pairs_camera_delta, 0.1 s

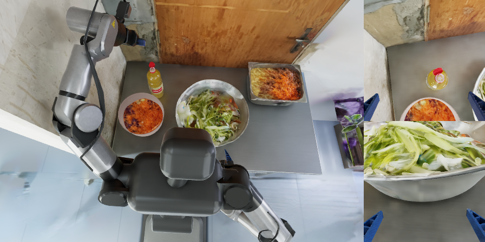R 194 177 1113, -7 -81 58, 100 -6 4, 101. L -211 -330 814, 11 -25 96, 98 20 -7, 101. Camera 1164, 1 -34 -94

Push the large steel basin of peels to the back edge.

R: position x=-1 y=-16 z=+3 rotation rx=+0.4 ry=+0.0 rz=+0.1
